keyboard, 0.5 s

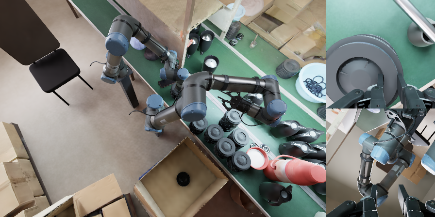R 346 896 421, -79 19 58, -40 56 -72, 32. L 131 1248 605, 0 100 3, 4 3 -100, 21. Camera 1361, 0 94 35, 100 0 0

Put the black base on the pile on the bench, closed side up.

R> x1 L> z15
